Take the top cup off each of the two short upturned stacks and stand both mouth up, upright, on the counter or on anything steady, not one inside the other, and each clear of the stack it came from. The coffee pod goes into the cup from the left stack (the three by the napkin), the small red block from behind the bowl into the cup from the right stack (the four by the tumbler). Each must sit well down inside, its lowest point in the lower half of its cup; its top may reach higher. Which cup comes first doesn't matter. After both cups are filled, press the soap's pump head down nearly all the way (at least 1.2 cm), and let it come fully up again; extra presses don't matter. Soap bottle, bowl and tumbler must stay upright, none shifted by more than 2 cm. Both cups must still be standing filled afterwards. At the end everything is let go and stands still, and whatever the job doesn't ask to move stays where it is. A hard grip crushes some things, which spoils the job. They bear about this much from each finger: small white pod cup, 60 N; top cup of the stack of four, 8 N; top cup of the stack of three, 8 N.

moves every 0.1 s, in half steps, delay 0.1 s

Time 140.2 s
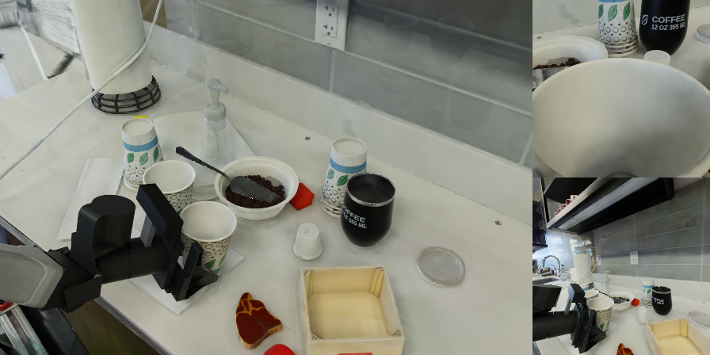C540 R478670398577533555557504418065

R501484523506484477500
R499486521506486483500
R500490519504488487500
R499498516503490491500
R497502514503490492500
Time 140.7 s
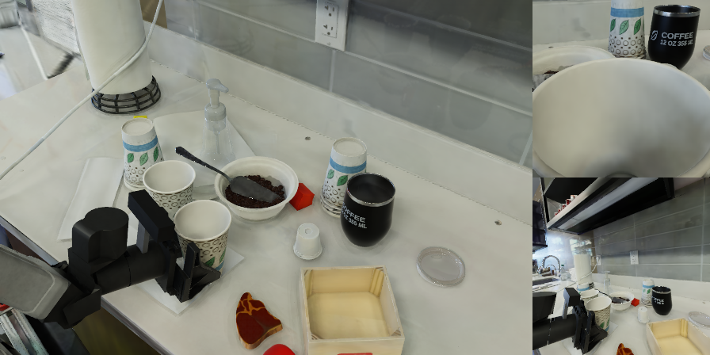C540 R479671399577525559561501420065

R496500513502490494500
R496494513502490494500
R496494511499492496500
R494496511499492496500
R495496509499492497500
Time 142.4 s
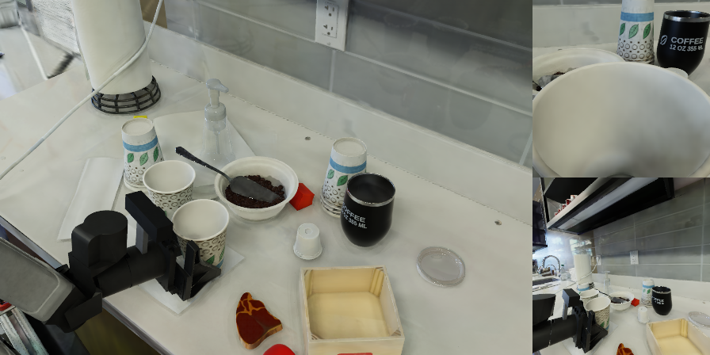C540 R478671401575522562564500423072

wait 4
R497498497
R492496493
R482492485
R474486477
R465480465
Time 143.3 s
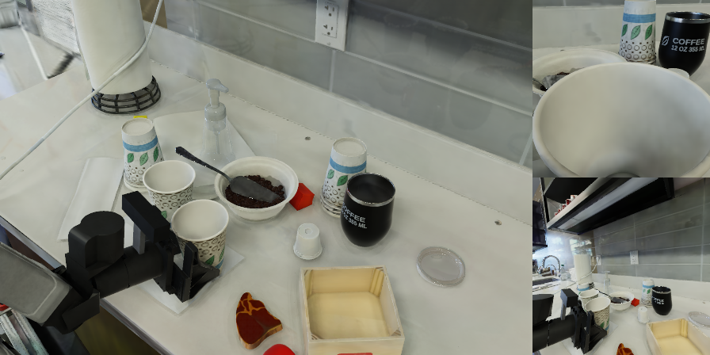C540 R477670401575521563565500424074

R462482458497504503500
R457480452492504506500
R459480446489508509500
R463468439485510514500
R470454437481512519500
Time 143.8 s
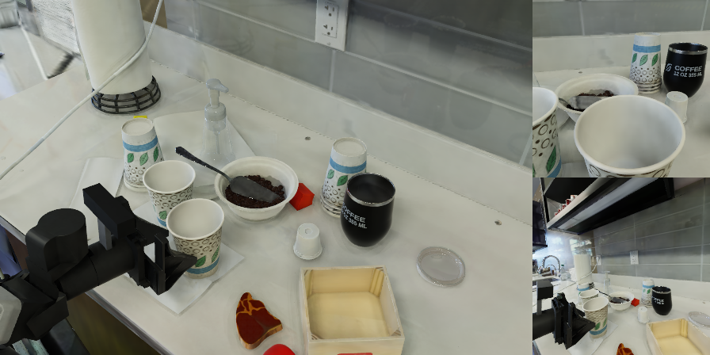C540 R468658396573513568568501427074

R482430441479516525500
R486416447478516528500
R498432470475518536500
R506450487474520540500
R518478516473520542500
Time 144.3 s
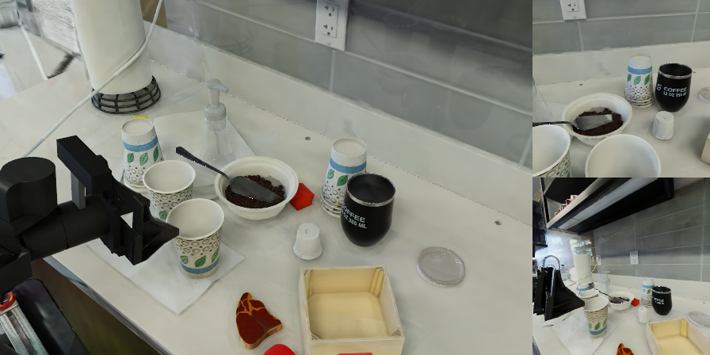C540 R465636392573521565566503425074

R522502535474520540500
R519502538480520533500
R521494543486520529500
R526476549492522525500
R531474557492522523500
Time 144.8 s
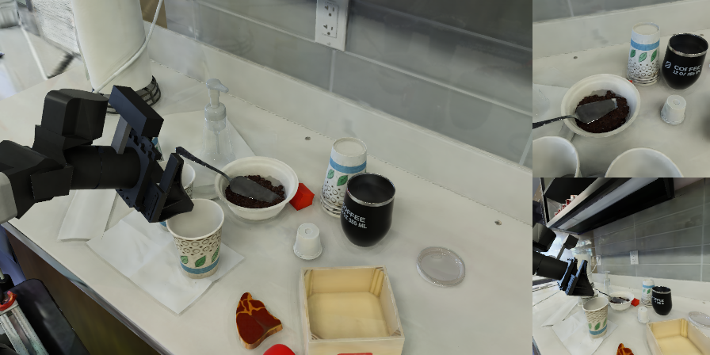C540 R470636405569547556561505421074

R531486559489522528500
R532498555485524531500
R525502538486522529500
R525514532484524535500
R524526529480526540500
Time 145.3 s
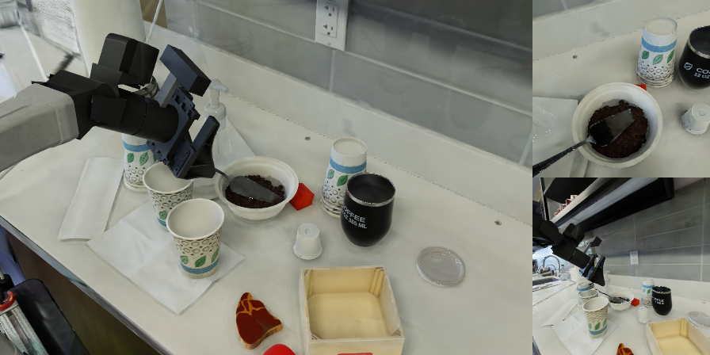C540 R477635421564561547554509416074

R518520516485522533500
R516528510484520535500
R511530499483520537500
R517520512486520535500
R509518503489516528500
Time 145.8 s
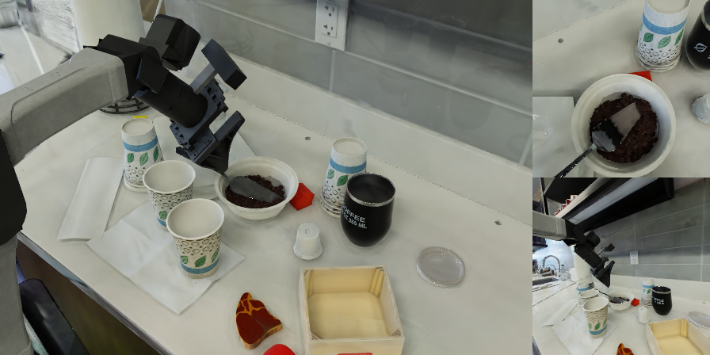C540 R482639430556575536544509411074

R501518492489514526500
R499514489490514524500
R506506496490514522500
R508508496491514520500
R505510491492512518500
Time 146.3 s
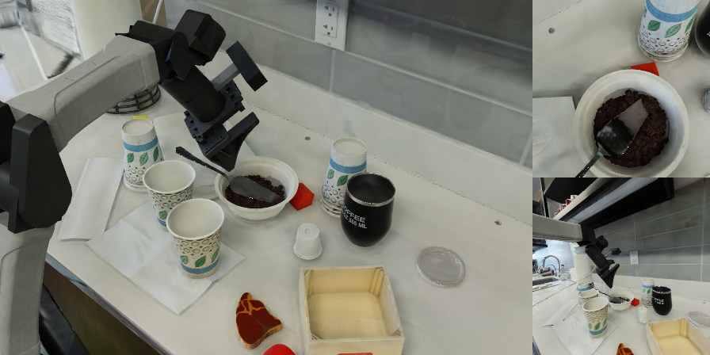C540 R484642435548583530539510409074

R503512486492512518500
R504508489492512518500
R507506492492512516500
R504504489494512513500
R499504478494510511500
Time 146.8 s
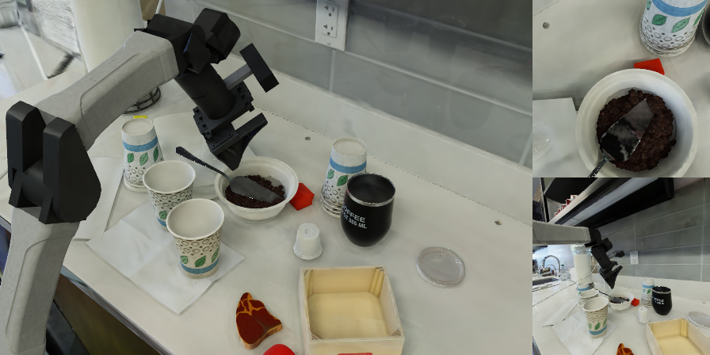C540 R486644438543587526536510407074

R496502475495510509500
R499498478497508508500
R502496482498508506500
R502496482498508506500
R503496484499508504500
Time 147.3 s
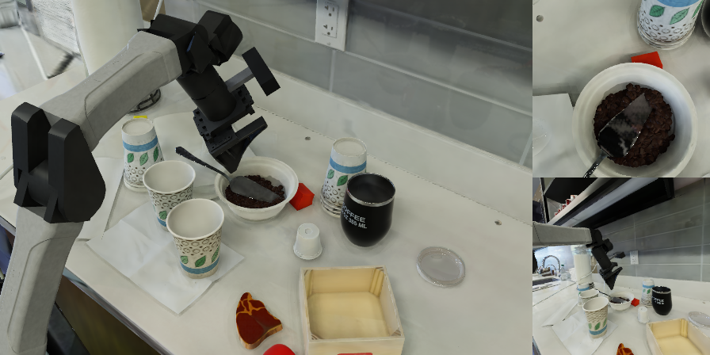C540 R485645436540588524535509407074

R503494492
R501496498
R499496502
hold
hold
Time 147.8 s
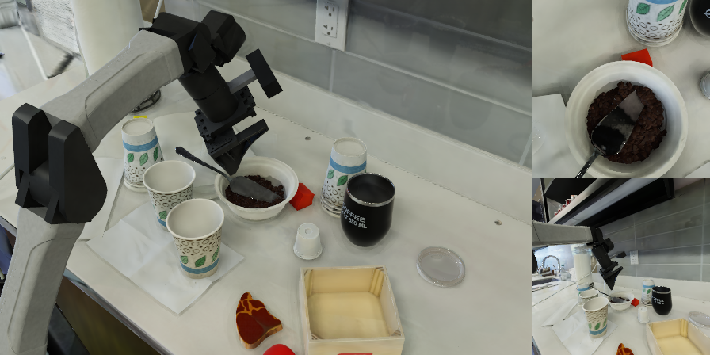C540 R485645435540589522531509406074

hold
R501508503497498501495
R501516503497498501495
R501528504495498503495
R501540504492498506495
R503558505489498507495
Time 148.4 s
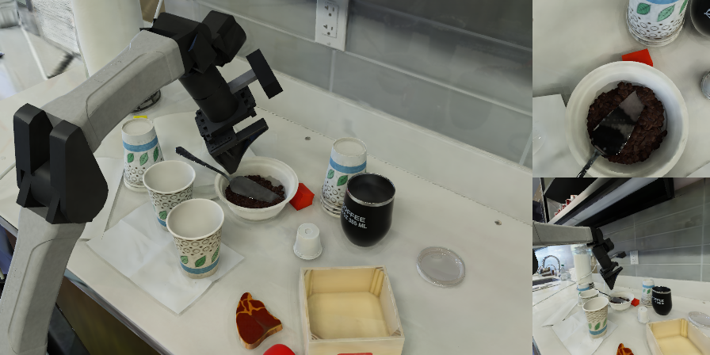C540 R485645435540589522531509405064

R503570505487498508495
R501568504487498508495
R501564504489498507495
R501552504492498506495
R501546504492498504495
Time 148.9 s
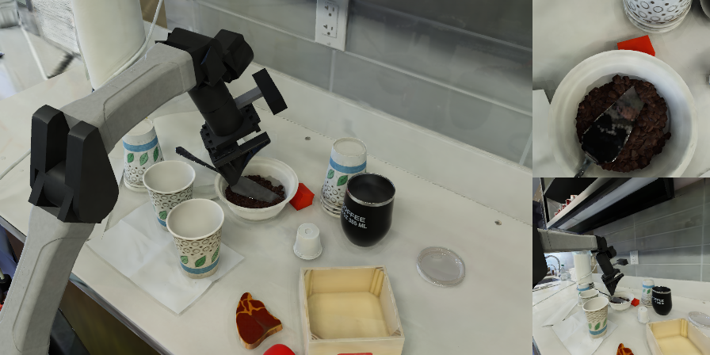C540 R485654435535592515531504405052

R502542507495498503495
R502540507495498503495
R502538507495498503495
R504538508495498503495
R502536507495498503495
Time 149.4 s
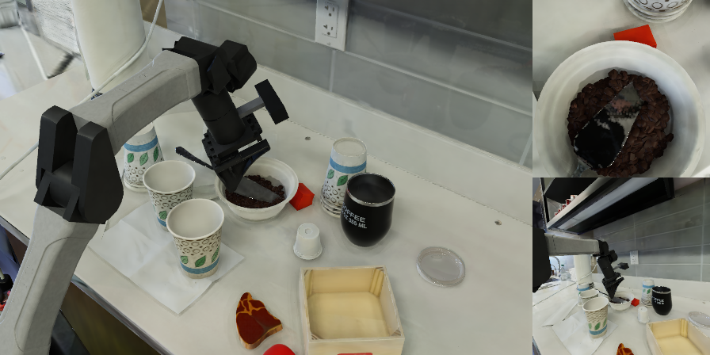C540 R485659435533594512531501405038

R502534507495498503495
R502530507497498501495
R502522507498498499495
R502516507500498500495
R502514507500498500495
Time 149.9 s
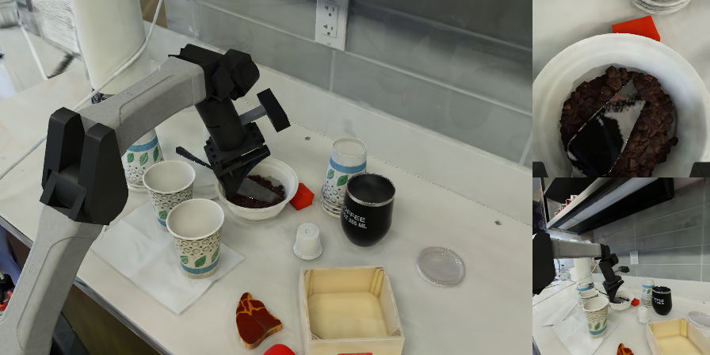C540 R485663435532594510531499405024

R504514506500500500495
R502514507500498500495
R502514507500498500495
R502510507501498498495
R503508505501500498495
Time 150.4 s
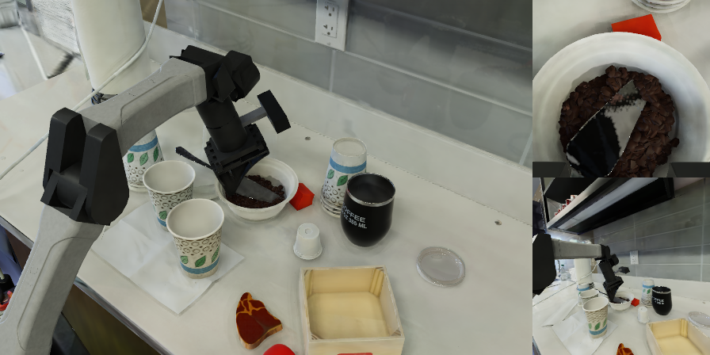C540 R485664435531594509531499405012

R503506503501500498495
R503506499
R501504498498500499495
hold
hold
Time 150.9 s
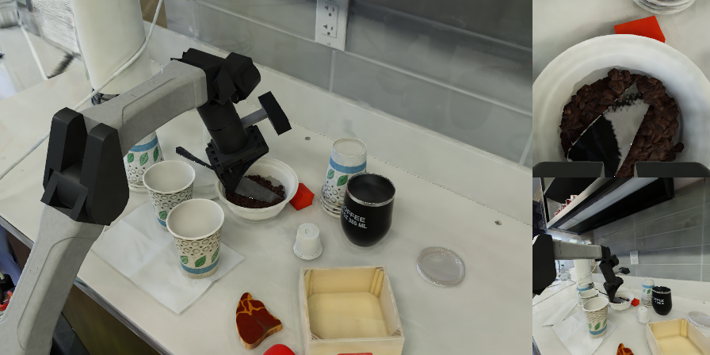C540 R486665436532594510531499405000

hold
R499498497
R495498496497500501500
R491498495
R487498494497500503500
R482498492494500504500
R478500490494500506500
R472500489491500508500
R468498489491500508500
R472498490492500506500
R477496494494500504500
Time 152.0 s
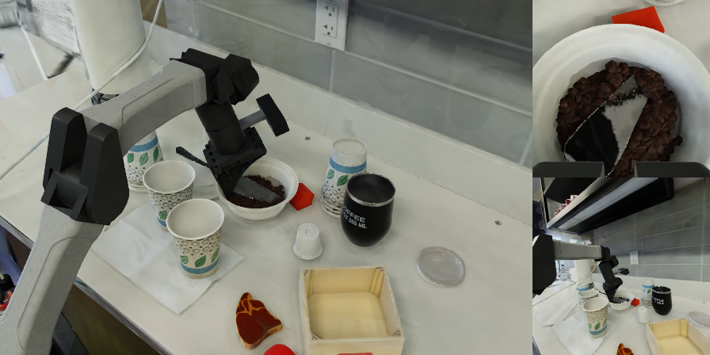C540 R484665435530595508531498405000

R483494494
R487494494
R485494493
R487494494
R487494494
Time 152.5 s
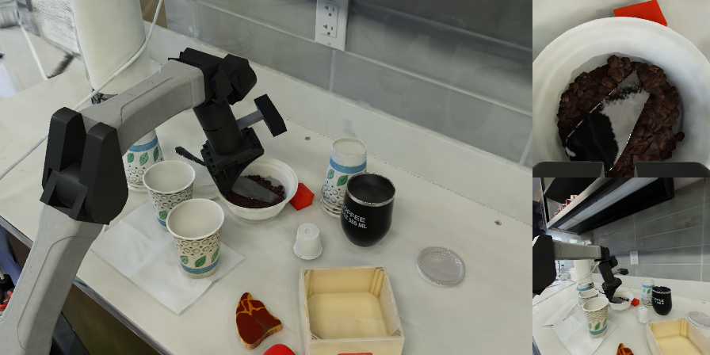C540 R483665435529595507531497405000

R489494496
R494496500
hold
hold
hold
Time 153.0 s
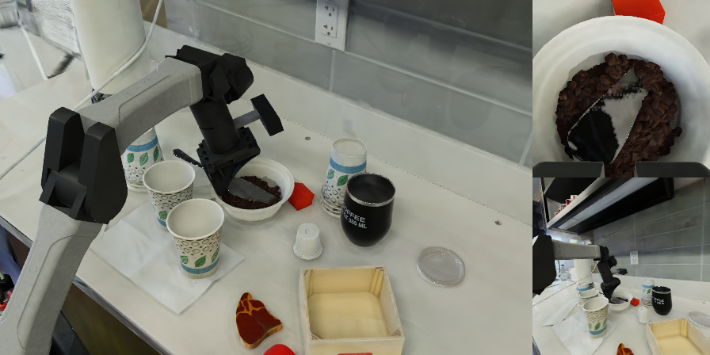C540 R481665434528596505531496405000

R503500503
R503500503
R503500503
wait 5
R506494502
R508486503503500497500
R509468503508500494500
R509454497511500491500
R508422494522500484500
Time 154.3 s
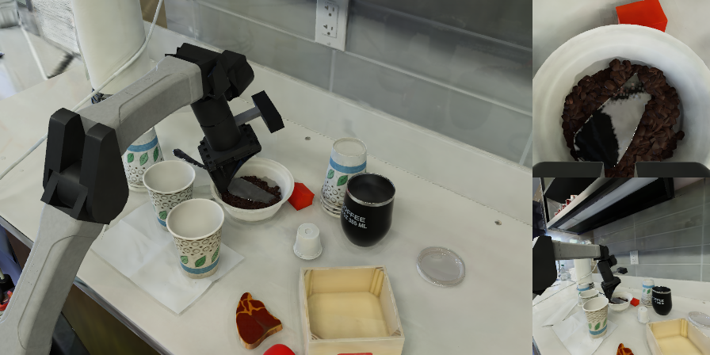C540 R482664435529595507531497405000

R508390494533500477500
R508392494530500479500
R512408502527500482500
R513446504517500487500
R508476501508500494500
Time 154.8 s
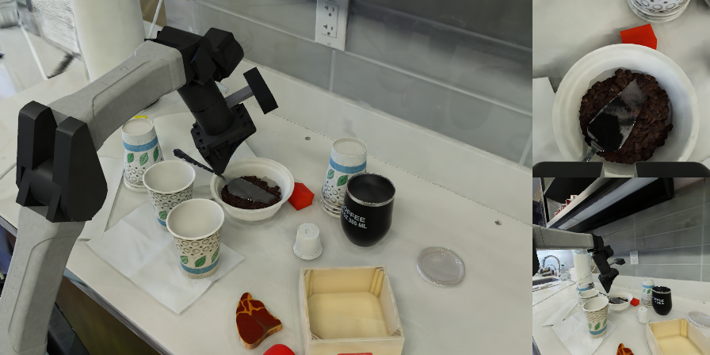C540 R482652435536592517531506405000

R507482498506500496500
R508482496506500496500
R505482497506500496500
R504484495
R503484492
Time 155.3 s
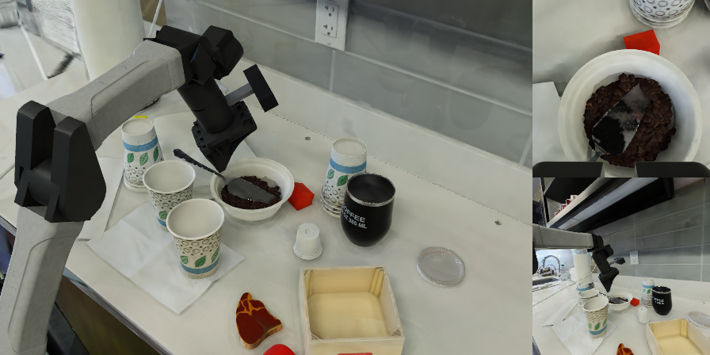C540 R482652436537591519531507405000

R502486494
R501492496
hold
R498506499
R498506499
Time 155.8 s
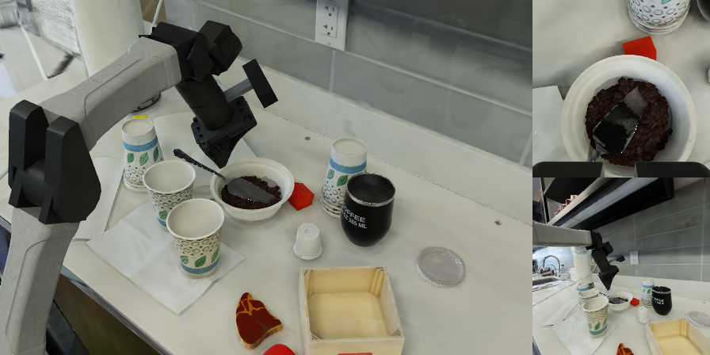C540 R483649435538590521531509405000

R500506500
R500504500
R500504500
R500504500
R500504500
R500504500
R500504500
R500504500
R500504500
hold
R500504500
R514504503501502498540
R528504505501504496540
R550504508503506492540
R568508510504508489532
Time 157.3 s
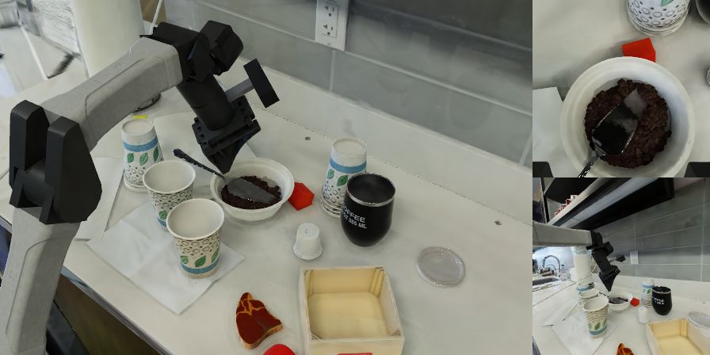C540 R484649435539590521531509405039

R581512510504510487515
R580512512505510485506
R577508515506510483500
R558504515505508485500
R552500515504508487500
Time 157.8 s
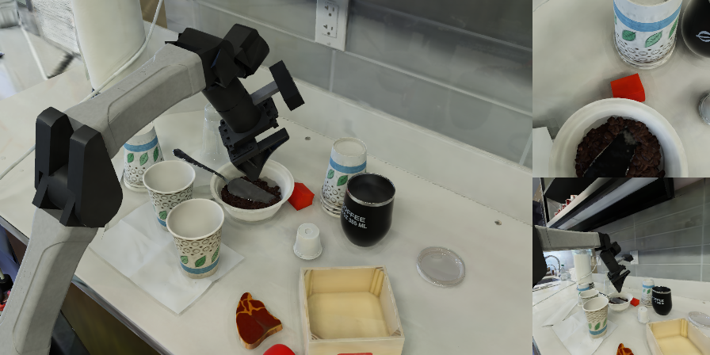C540 R496650436544587522526511404062

R546500513504508487500
R547502511503508486500
R542506506502508488500
R542506508502508488500
R540506507502508488500
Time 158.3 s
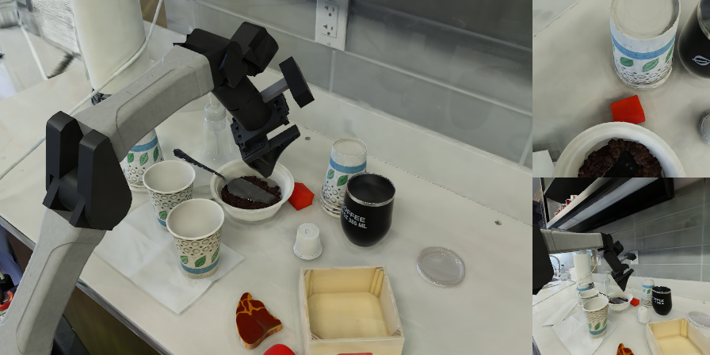C540 R501649437549584523524512404062

R539504509502508488500
R539502509502508488500
R535502510503506491500
R528504505501506492500
R522506503500504494500
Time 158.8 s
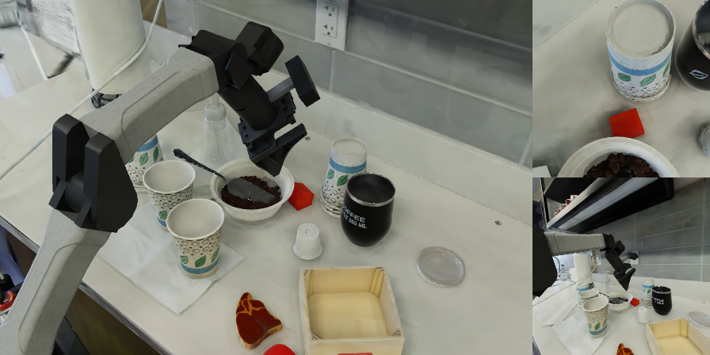C540 R505649438552583523522512403062

R520506504500504494500
R517508506500504494500
R518508504500504494500
R516508503500504494500
R510508501
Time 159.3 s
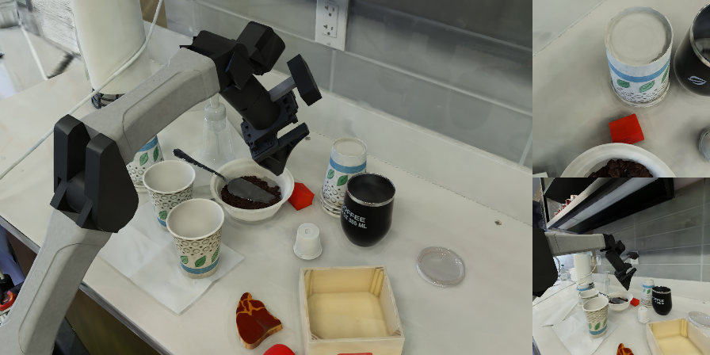C540 R507648439554581523522513403062

R504510499
R499514497
R497514497
R497510497
R496506499
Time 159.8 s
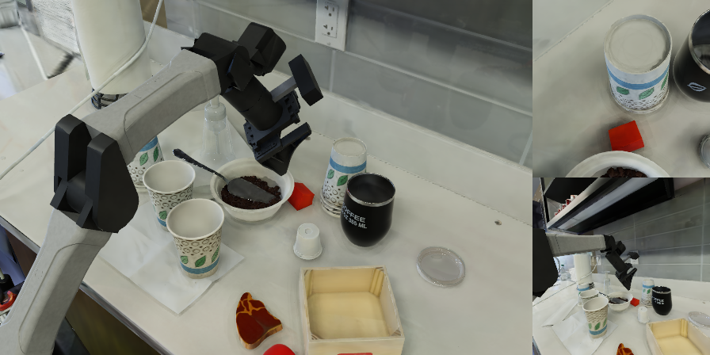C540 R508649439556580522521512403062

R496502499
hold
R498496499
R498494499
R498494499
R498494499
R498494499
R498494499
R498494499
R498494499
R498496499
R498496499
R498496499
R508502503
R515510507503498499500
R530520512505498497500
R542532518507496498500
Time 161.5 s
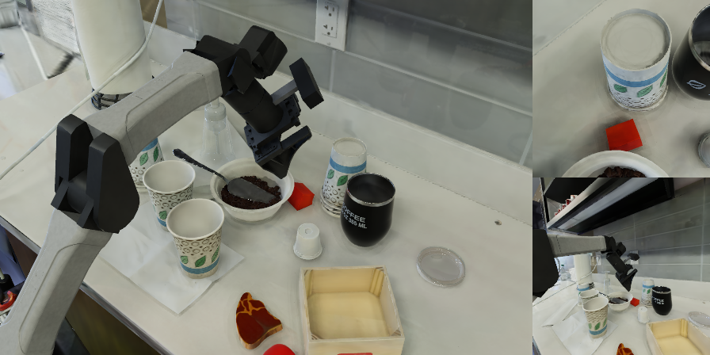C540 R509650438555581521520512403062

R549550525505494497500
R551566530504492499500
R537556529504492499500
R528550530504490499500
R524540529504490499500
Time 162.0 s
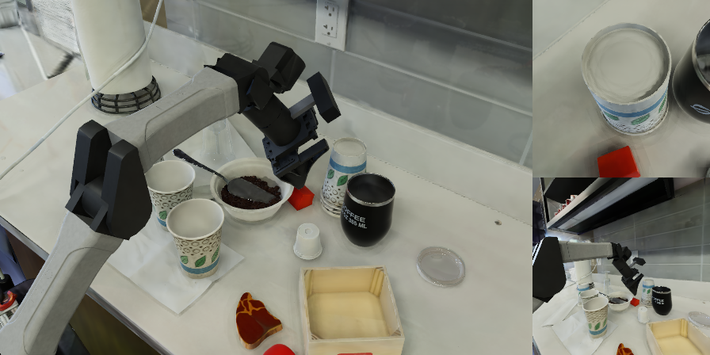C540 R517657439557579521519512403062

R520536528504490499500
R516548522501492504500
R513544519501492504500
R511536518501492503500
R509522518504492501500
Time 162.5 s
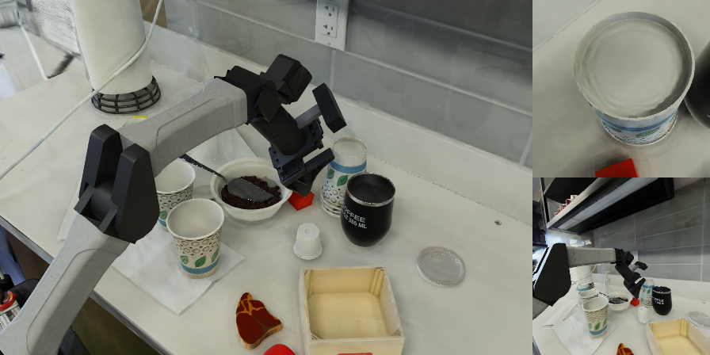C540 R519663441556580521520512403062

R507518517504494501500
R505526516501494503500
R504532514501494504500
R504536514499494504500
R504532514501494504500
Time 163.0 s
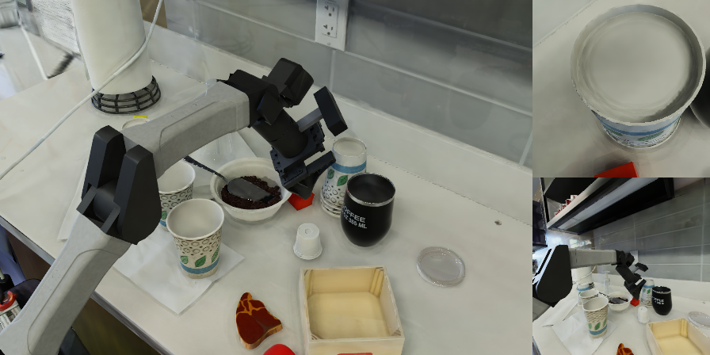C540 R519665441556580521521511403062

R504524514501494503500
R504516514501494503500
R504514514502494501500
R504514514502494501500
R503512511501494503500
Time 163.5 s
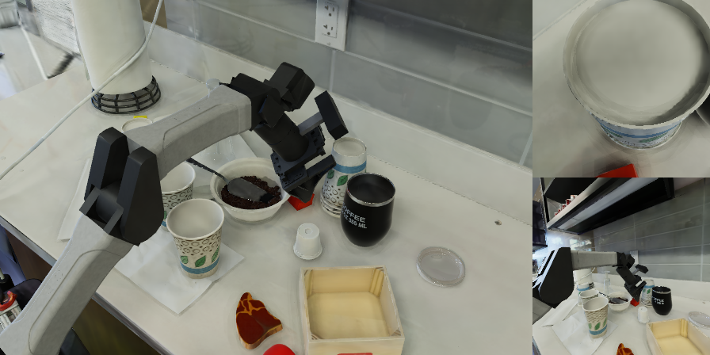C540 R520667442555581521521511403062

R503512511501494503500
R501510509
hold
R500494500
R500494500
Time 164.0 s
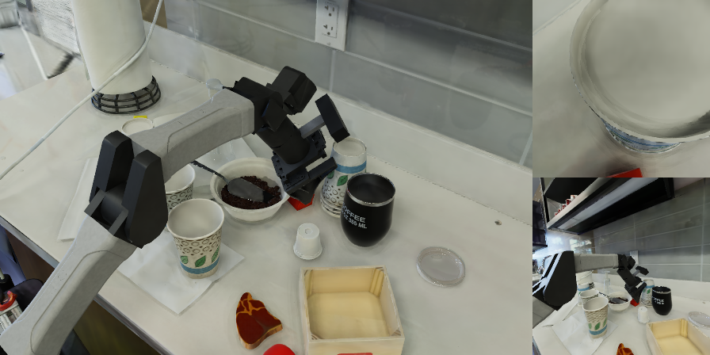C540 R520670443554581523523511403062

R501492498
R500494500
R500494500
R500494500
R500494500
R500494500
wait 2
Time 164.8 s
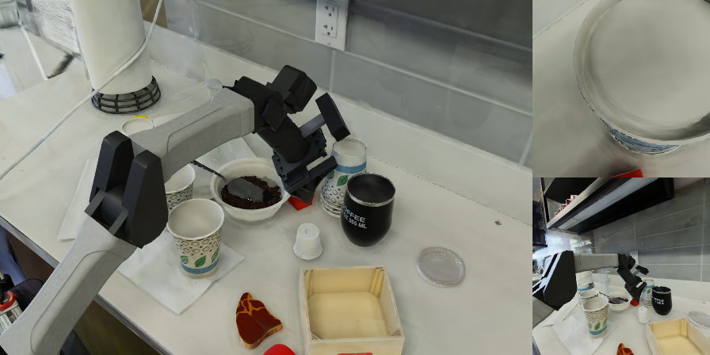C540 R520669443554581523524512404062

R497502497
R497504497
R497504495
R497504497
R497504497
R497504497
R497504497
R497504497499502502495
R497504497500500500495
R499504497500500500493
R500500500500500500493
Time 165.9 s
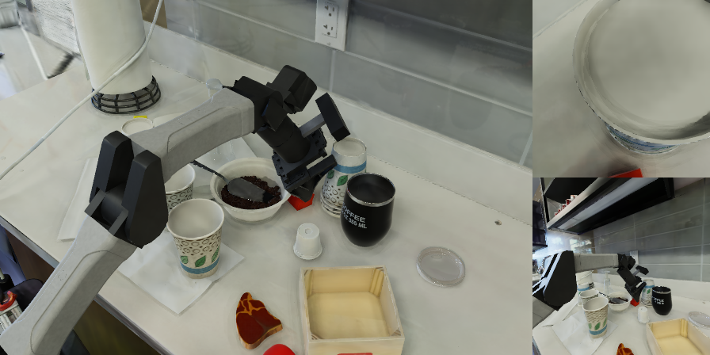C540 R520670443554581523523512403055

R498488499501500498495
R498488499500500500493
R498488499503500499493
R498488499503500499493
R500490500503500499493
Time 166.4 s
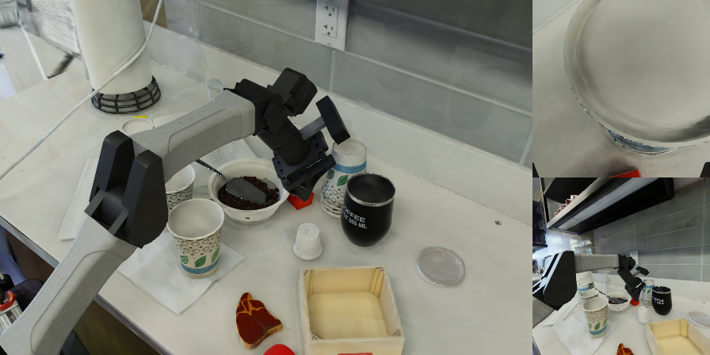C540 R520670443553582523523512403040

R501488503503500499493
R501490503503500499493
R501490503503500499495
R502490501501500498495
R503486503503500497507
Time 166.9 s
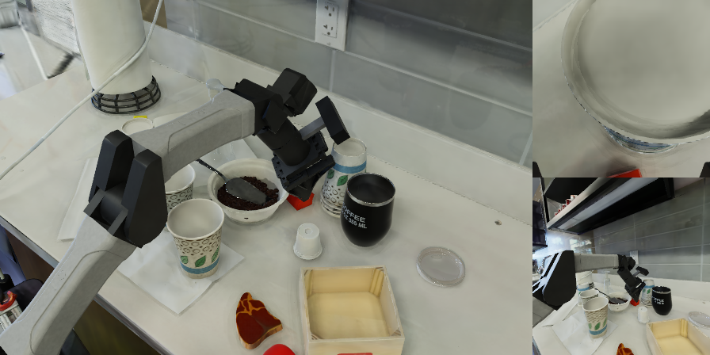C540 R520670443553582522523512403037

R506480508504500495500
R509472511506500494500
R511464516510500491500
R516456522515500488500
R516452527515500486500
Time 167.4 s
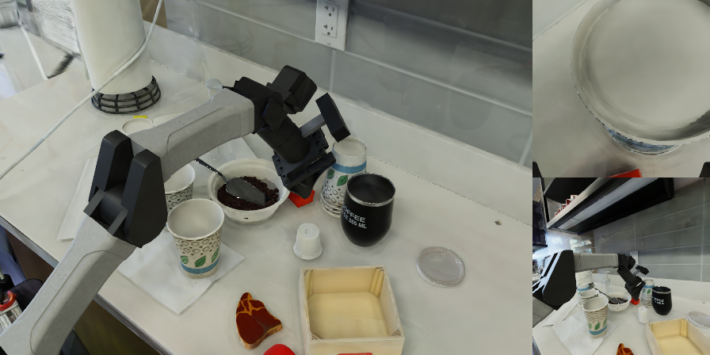C540 R520669443554581523523512404037

R520438530518500483500
R521430530521500482500
R520408528524500479500
R517390525525500477500
R511368518527498475500
